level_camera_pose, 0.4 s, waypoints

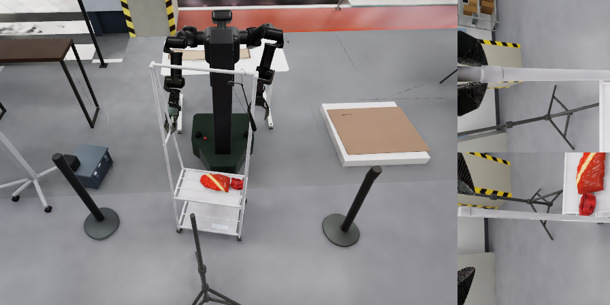R 212 1483 1486, -6 62 -78, 100 -1 -8, 90. L -378 1486 1385, -11 58 -81, 99 -2 -15, 16. Camera 1717, 1 77 63, 100 -1 0
R553871622494562422600499492090 L406871596489558419599498485016

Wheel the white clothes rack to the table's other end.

R550867616494562421600499492090 L410871593489558419599498485000
